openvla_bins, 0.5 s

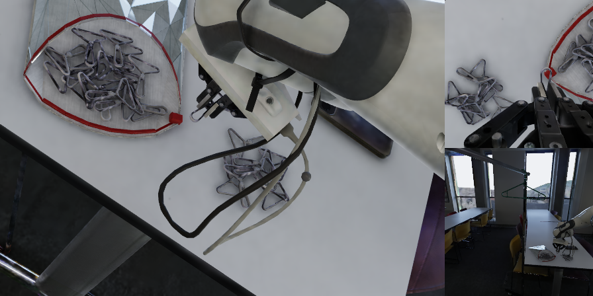R -16 -53 819, -47 41 78, -66 -75 0, 9. Camera 696, 47 -44 -76

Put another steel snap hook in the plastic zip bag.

84 102 119 165 102 71 0
